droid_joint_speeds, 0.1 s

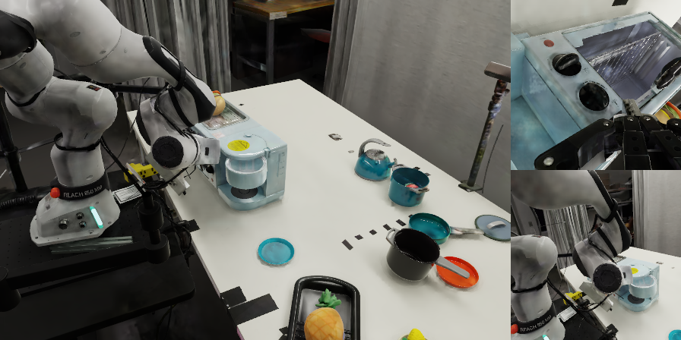R joints 52 -34 -82 -172 68 150 -108, 329 63 186, 43 76 -49, -43 64 63, 0. Camera 54 -949 805, 34 76 -56, 91 -41 0

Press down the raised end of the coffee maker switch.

[-0.01, 0.07, 0.03, 0.01, 0.06, -0.06, -0.03, 1.00]
